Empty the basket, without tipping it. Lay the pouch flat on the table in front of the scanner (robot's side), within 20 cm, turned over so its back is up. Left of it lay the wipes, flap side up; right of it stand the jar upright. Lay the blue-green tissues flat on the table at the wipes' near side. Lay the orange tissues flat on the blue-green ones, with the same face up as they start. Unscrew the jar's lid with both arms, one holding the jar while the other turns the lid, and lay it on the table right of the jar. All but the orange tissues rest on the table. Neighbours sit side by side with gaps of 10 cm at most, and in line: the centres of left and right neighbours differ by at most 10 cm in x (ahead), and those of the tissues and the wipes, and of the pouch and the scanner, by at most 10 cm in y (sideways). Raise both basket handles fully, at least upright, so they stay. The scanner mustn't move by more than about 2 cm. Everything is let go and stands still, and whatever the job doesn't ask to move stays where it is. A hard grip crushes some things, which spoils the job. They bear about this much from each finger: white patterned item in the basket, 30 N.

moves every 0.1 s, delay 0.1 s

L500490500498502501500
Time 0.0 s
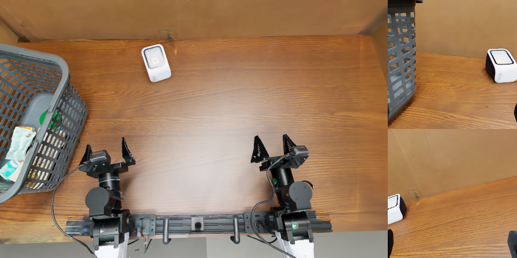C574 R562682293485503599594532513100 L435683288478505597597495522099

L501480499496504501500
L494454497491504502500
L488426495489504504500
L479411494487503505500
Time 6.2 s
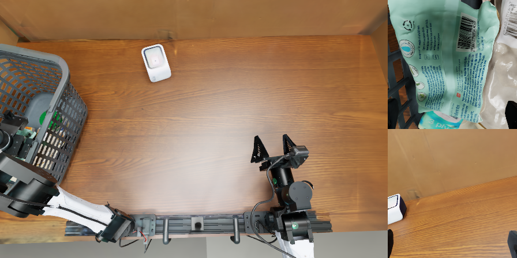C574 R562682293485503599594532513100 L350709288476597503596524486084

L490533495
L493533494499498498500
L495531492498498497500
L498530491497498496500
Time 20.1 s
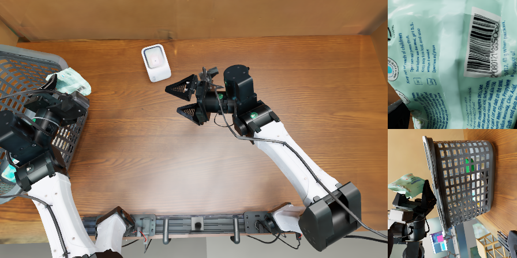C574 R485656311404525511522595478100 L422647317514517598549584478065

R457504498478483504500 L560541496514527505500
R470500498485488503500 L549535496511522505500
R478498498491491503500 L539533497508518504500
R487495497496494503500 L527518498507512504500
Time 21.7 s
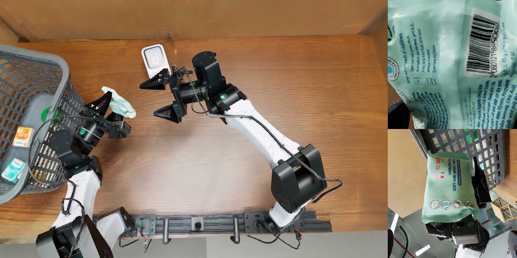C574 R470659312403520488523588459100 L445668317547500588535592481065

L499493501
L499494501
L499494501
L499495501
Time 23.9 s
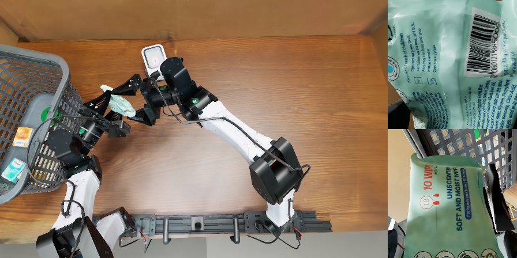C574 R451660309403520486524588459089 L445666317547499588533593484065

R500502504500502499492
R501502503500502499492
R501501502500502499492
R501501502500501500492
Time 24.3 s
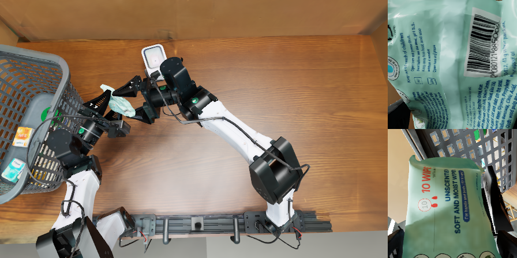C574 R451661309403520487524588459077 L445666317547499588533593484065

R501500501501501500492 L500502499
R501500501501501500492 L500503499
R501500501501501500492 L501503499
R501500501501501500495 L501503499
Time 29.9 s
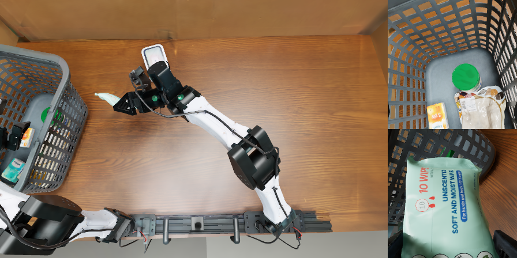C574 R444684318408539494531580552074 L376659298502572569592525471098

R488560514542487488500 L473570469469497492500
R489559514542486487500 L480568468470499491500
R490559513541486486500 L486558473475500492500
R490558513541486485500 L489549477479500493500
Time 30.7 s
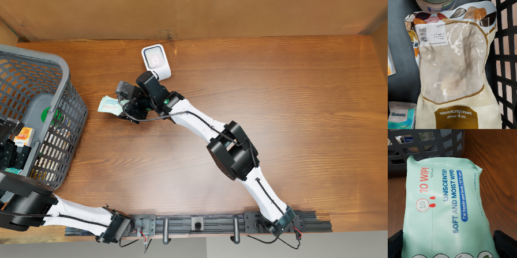C574 R438708327417554509519512597074 L370692283519594527595489472098

R498560500508496493500 L496508499
R499559497502498494500 L496507499
R501554494499499495500 L496507499
R502550493498499494500 L496507499
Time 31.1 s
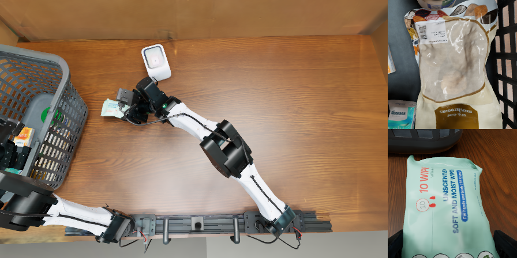C574 R436718329417555512515500599074 L370693283519595526595489472098

R503542492497499494500 L497506500
R504538491497500494500 L497502501
R503533491497500495525 L498499501
R503532491497500495525 L498498501
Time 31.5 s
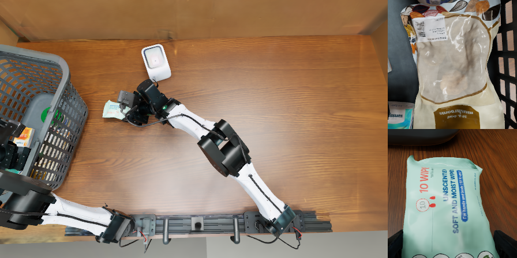C574 R436721329417554513515499599085 L369695282520595525595487471098

R504534490497500494513 L498498501
R505534490497500494500 L499498501
R505532491497500494500
R505526494497500495500
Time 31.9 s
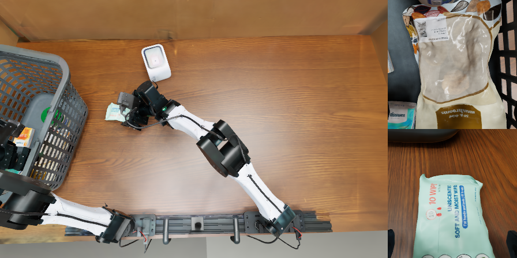C574 R436725327419557512514500599098 L369695282520595526595488471098

R503513498
R503507500
R503507500
R502507500
R502507499
R503507500
R503507500
R502507499
R502507500
R502507500
R502506500
R501505500
R501505500
R501505500
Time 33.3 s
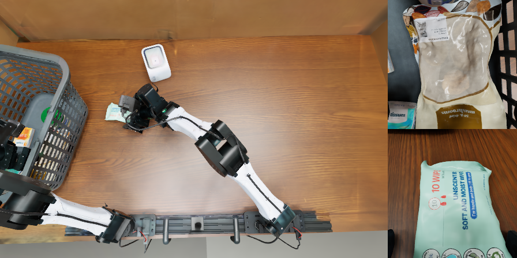C574 R436727327419558511514501599098 L369695282520595526595488471098

R508500498 L498505497493499502500
R515494497500499500500 L496510494487497504500
R526489494 L496519494478497506500
R534480493 L499527496472498507500
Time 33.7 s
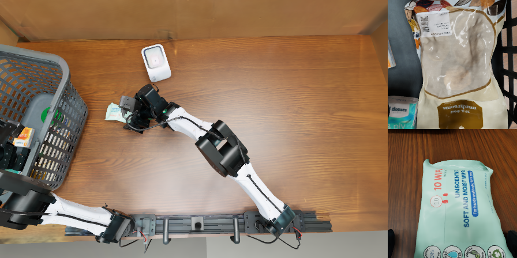C574 R437727326419558510514501599098 L368695281517596521596489473098

R532478498 L502531499475500506500
R525475503 L503531498480500504500
R515474505502501502500 L502529496488499503500
R509474505502501503500 L504531495492499502500
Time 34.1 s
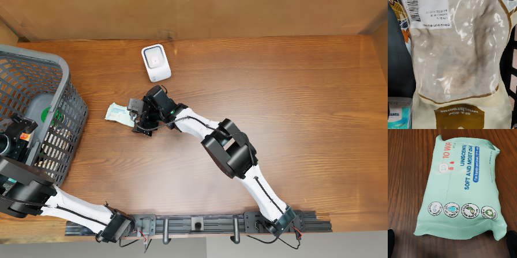C574 R446727323421561508512503599098 L368704283513599501596488474098

R506474506502502503500 L507528495494499500500
R506474506502502503500 L508522495494500499500
R505474506502502503500 L506514496495500499500
R505474506502502503500 L505512497495500499500
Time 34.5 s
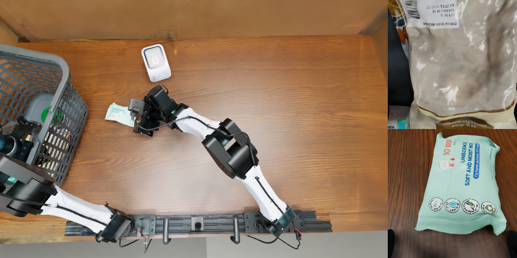C574 R447727323422562508512503599098 L369708283512599500596488475098

R503474507502502504500 L505511497496500499500
R500475507503501504500 L505511497496500500500
R496476505503500505500 L505510497496500500500
R494479502502500504500 L506510496495500499500
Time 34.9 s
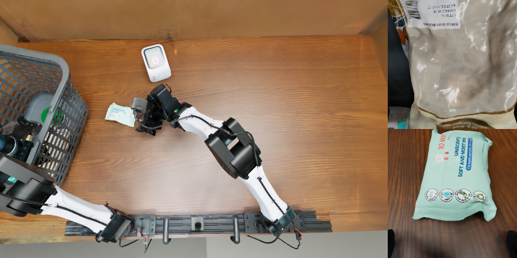C574 R449726324422562510514502599098 L369709283512599500596488475098

R495486501501499503500 L504507497496501500500
R495493500 L503505498
R496496499 L502504498
R496496499
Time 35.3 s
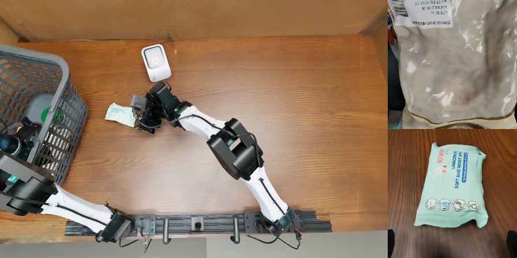C574 R448722325421560511514501599098 L370711282513599496596487475098

R496496500
R496497500
R497497501
hold
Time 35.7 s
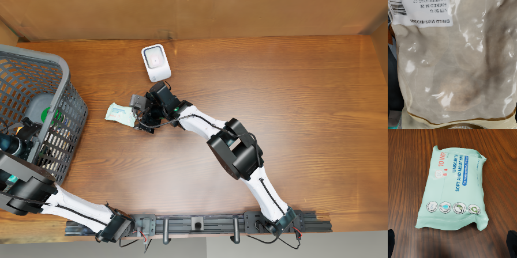C574 R448721325420560510514501599098 L370711282512599496596487475098

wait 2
R500502500
R500502500
R500503500
R500503500
R501503500
R500503500
R500503500
R500503500
R501503500
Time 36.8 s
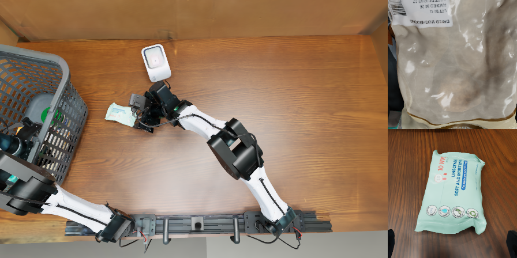C574 R447720325420559510513501599098 L370711282512599496596487475098

R501503499
R501504499
R504497500500505500495 L500502500
R507490500501510500495 L500505500
R516471494502517502491 L501510499
R521447490505523505491 L502514499
R525424483508525511491 L503517498
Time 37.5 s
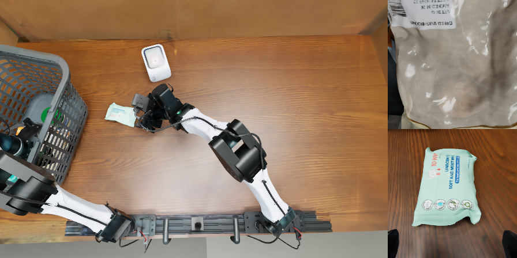C574 R451718325420557519523500597088 L370714282512599496596488475098

R529417479509526515494 L503517499
R540428475506527517500 L503514499
R547441473503527517500 L502510499
R554453471501526519500 L501505500
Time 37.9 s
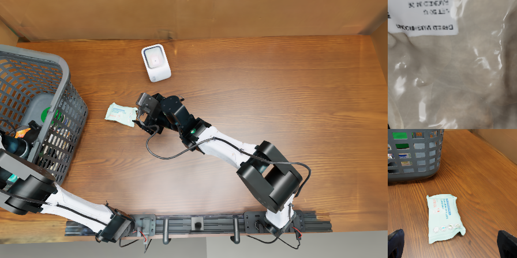C574 R460687316418534546547495588081 L370719282512599496596488475098

R558455470501525521500 L501503500
R561462470500523522500 L502502500500500499495
R561468470499521523500 L502502500500500499495
R554478474498517520500 L502502499500500499491
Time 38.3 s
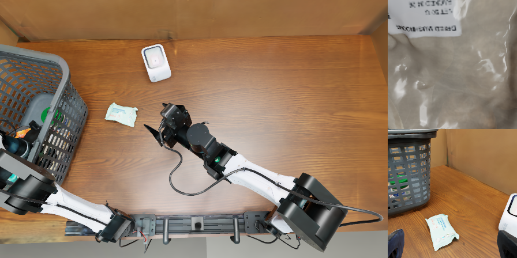C574 R475671306422513561562504578081 L370719282511599496596488475096

R548487477498514517500 L503502499500500498491
R534495484498510511500 L503502499500500498491
R524500488498507507500 L502502499500500499495
R515504493498505503500 L502502500500500499495
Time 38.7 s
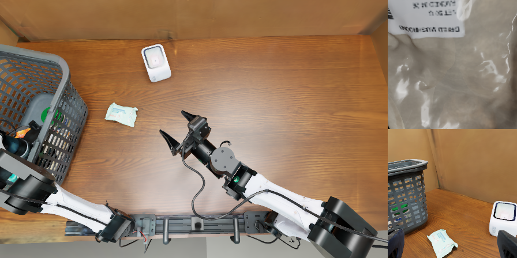C574 R488663298429497570569516571081 L370719282511599496596488475093

R510506496499503501500 L502502499500500498495
R508507497 L502501499500500499506
R506508497
R506509498 L501502500
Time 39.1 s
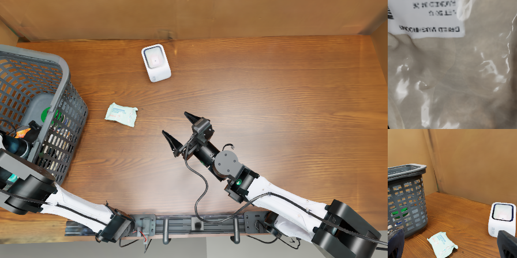C574 R489663298429496571569517570081 L370719282511599496596488475093

R506508498 L502501499
R505506498 L502501499
R503502498 L502501499
L502501499
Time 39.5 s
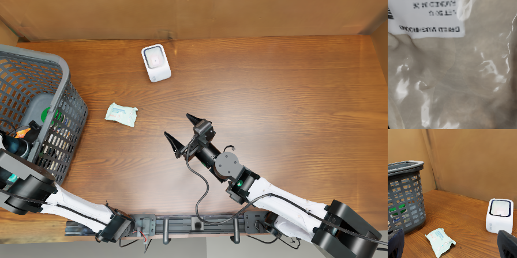C574 R490665297430497572570517569081 L370719282511599496596488475093

L502501499
L502501499
L502501499
L502501499
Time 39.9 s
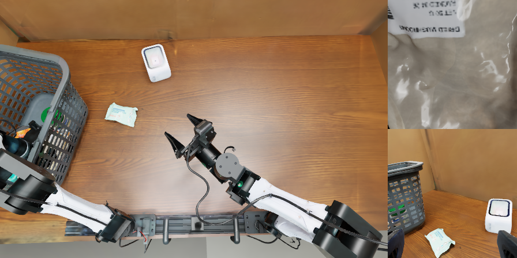C574 R491665297431497572571517569081 L370719282511599496596488475093

L502501499
L501499500
L500498501
L498495502
L497492503
L497488503
L497484503
L496477504
L495470505
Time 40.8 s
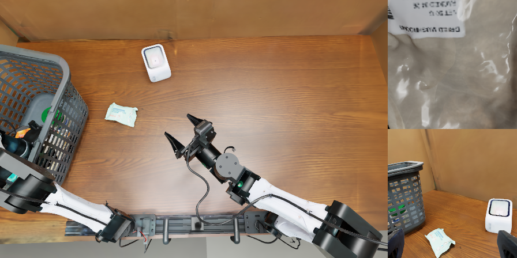C574 R491665297431497572571517569081 L371718281513599495596486476093

L494455510506498502500
L495442513510496502500
L492427526520490502500
L490416537530484502500
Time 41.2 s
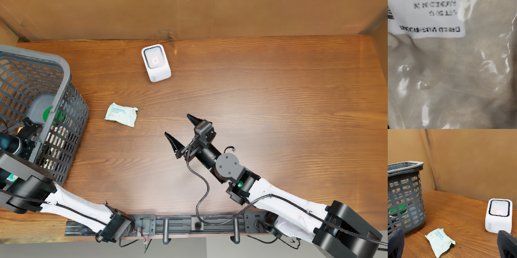C574 R491665297431497572571517569081 L372707283519598497595481477093

L485407544537479503500
L484401543539475503500
L485396541540474502500
L489393539540473499500
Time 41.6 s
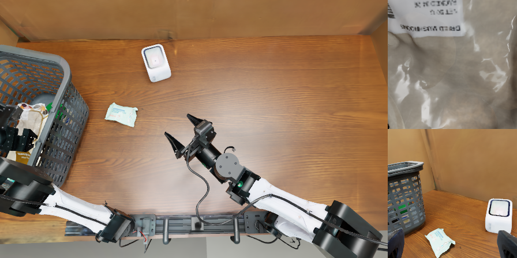C574 R491665297431497572571517569081 L367690294517595527598485490093

L494391536539474495500
L500389533539475492500
L509387531538477487500
L517386528537479483500
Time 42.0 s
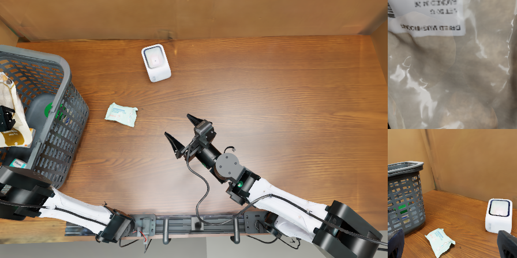C574 R491665297431497572571517569081 L364667306512579561597479509093

L533388525534482479500
L548390521531486476500
L568402516524491472500
L581418514519496467500
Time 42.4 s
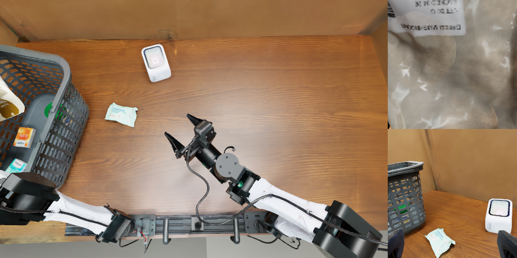C574 R491665297431497572571517569081 L369643316510554583589457517093

L587439510513499465500
L589455507509501464500
L591471502505503466500
L591481499502505467500
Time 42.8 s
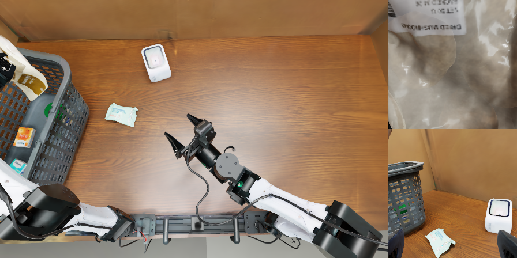C574 R491665297431497572571517569081 L394631324526537589571430509093

L587494496500507469500
L583503495499508471500
L577514494497508473500
L573520493496509474500
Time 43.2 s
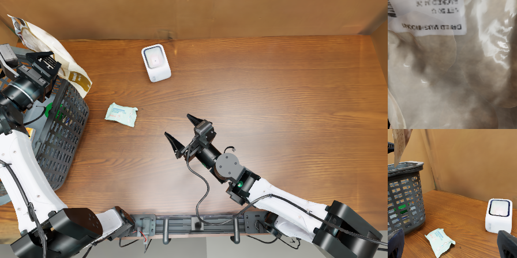C574 R491665297431497572571517569081 L422636327545526585549413502092

L569525492495508476500
L565528491494508476500
L560529490493507477500
L555530491492506479500
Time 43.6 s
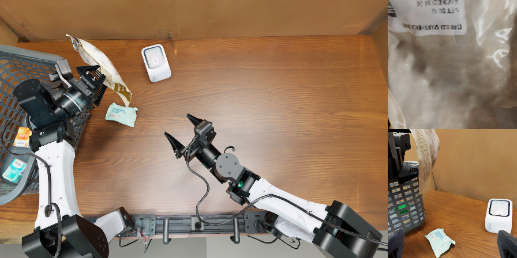C574 R491665297431497572571517569081 L446652327561518577527404500092

L545523492494505482500
L536516495496503486500
L522508499498501490500
L514504502499499494500
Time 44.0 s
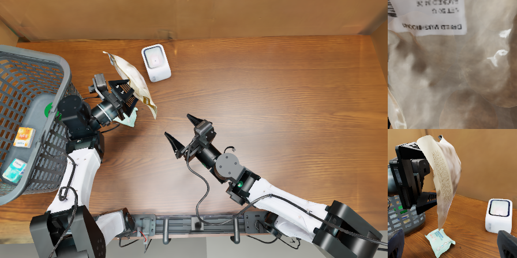C574 R491665297431497572571517569081 L464664324572510568511401502092

L504495504501497497500
L499489504502496499500
L496486504503496500500
L496486504504496500500
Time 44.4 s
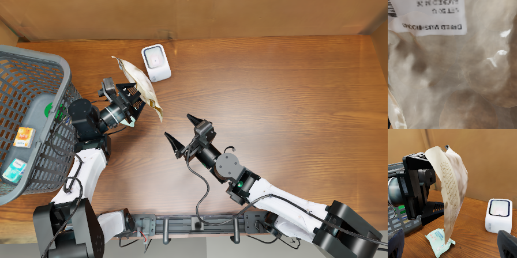C574 R491665297431497572571517569081 L467667323574509567507400505092

L496485504504496500500
L496486504504496500500
L497486503504497500500
L498487502504498500500
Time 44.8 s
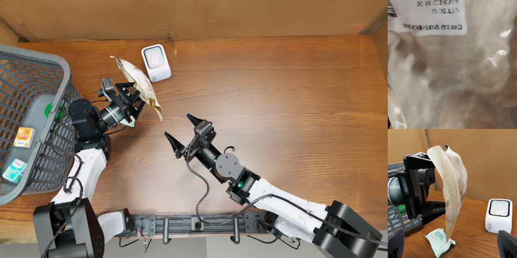C574 R491665297431497572571517569081 L466667324572509568507400506092

L499488501503499500500
L500489500503500501500
L500490500503500501500
L501492500
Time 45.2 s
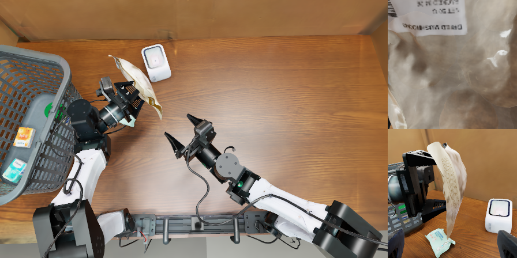C574 R491665297431497572571517569081 L466666324571508570507400504092

L500494501
L500496501
L500498501
hold
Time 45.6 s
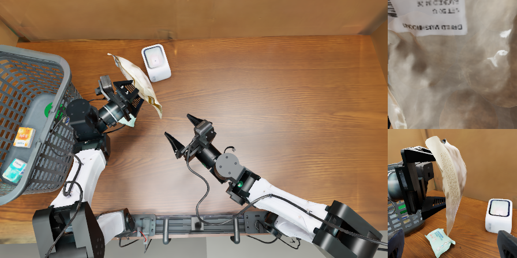C574 R491665297431497572571517569081 L466664325571507570507400503092

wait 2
R494499507
R488499513499499500500
R478497526
R470493537
R469492541500500502500
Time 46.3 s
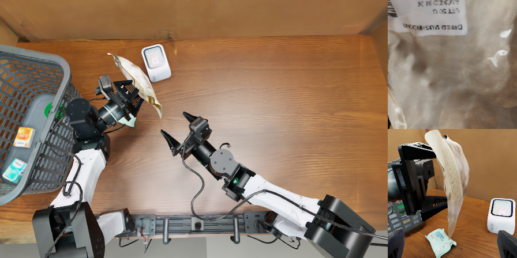C574 R486665300430498571570517569081 L466664325571507570507400503092

R471493539
R474494534500500502495
R477494531500500501495
R483496524500500501494
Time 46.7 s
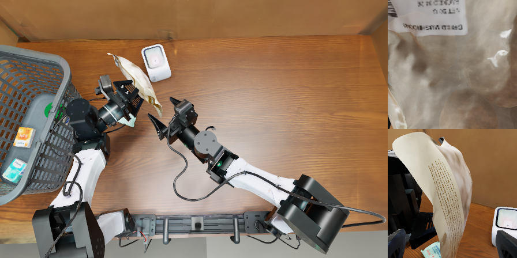C574 R476663312430497572570518569076 L466664325571507570507400503092

R488499520500500500494
R493502515499501500494
R496502512499501500494
R497501510499501500494
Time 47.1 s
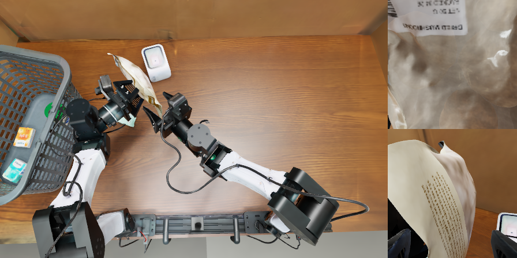C574 R474663314430496571570518569069 L466664325571507570507400503092

R498501510499501500494
R498501510499501500494
R498501510500501499494
R498502508499501499494
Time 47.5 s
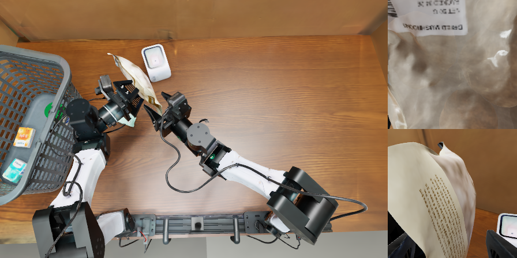C574 R473663315430496572570518569060 L466664325571507570507400503092

R499502505500500499494
R499501502500500500494
R500500501500500500494
R500499500500500500494
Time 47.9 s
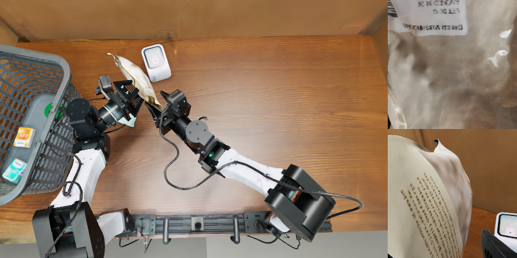C574 R473664317431497572571518568050 L466664325571507570507400503092

R500499500500500500494
R500499500500500500494
R500499500500500500494
R500500500500500500494
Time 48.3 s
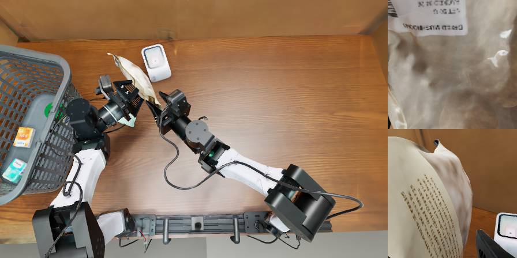C574 R473663317431497572571518568041 L466664325571507570507400503092

R500500500500500500494
R500500499500499500494
R499500499500499500494
R498500498500499500494
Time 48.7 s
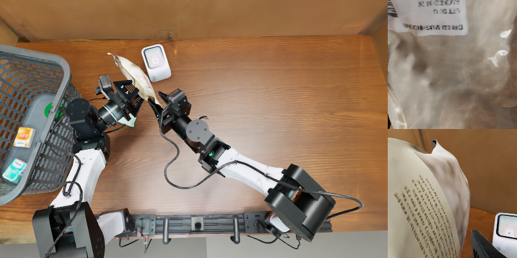C574 R474663317431497573571518568034 L466664325571507570507400502092

R498500498500499500494
R499500498500499500495
R499500499500499500495
R499500499500499500507 L500500500500500500514
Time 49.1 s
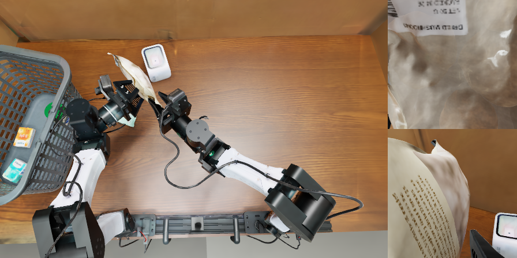C574 R474663317431497573571518568033 L466664325571507570507400502092

L500500500500500500508
L500500500500500500505
hold
hold
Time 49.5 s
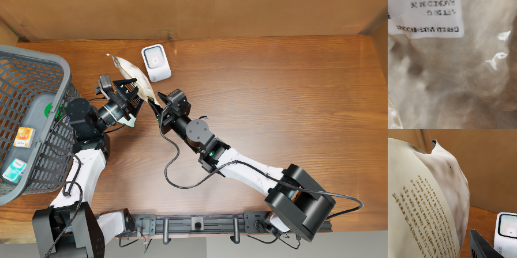C574 R473663317430498572570519569033 L466664325571507570507400502099

hold
L501501499
L502500498500502500500
L496499490501503500500
L491498483502504500500
L479495472505503503500
L468495463507502507500
R502501501501502499500 L463489471510497517495
R502501501502502499500 L463485483513494526495
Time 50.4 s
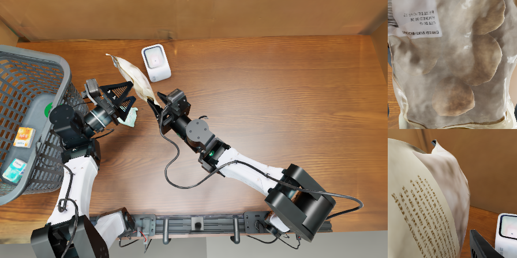C574 R473663317430497571570519569033 L455661317569509572512401501097

R503506503505505492500 L457471494516492536491
R504511504508507485500 L449459500517491543491
R504521504511510475500 L441460500515492547491
R502528503513511467500 L435467501511493549491
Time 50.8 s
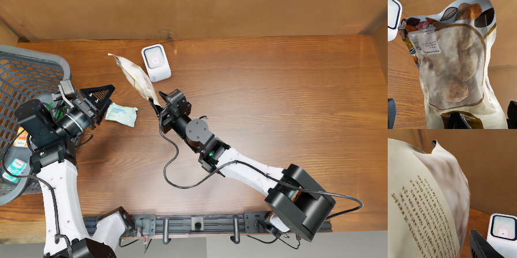C574 R474666318434501575575507566033 L441651314556527579542409502084

R501531502514511463500 L427482501505495548491
R502529503515511462500 L422495499499497547491
R503524504515511463500 L419506495495500546491
R503522504515511463500 L418513491491503546492
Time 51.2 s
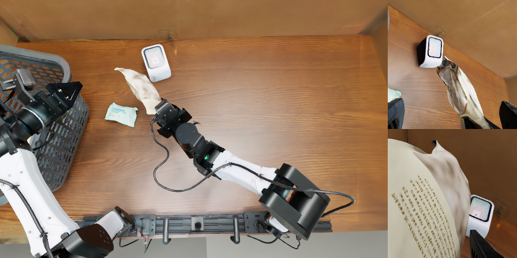C574 R475678318444517581575469558033 L418644312534549580574434509070

R504522504515510462500 L420524485487507543495
R505523503514510461500 L421532481483509541500
R506522503514510461500 L425541477479512537500
R506521503513510461500 L429546473476513534500
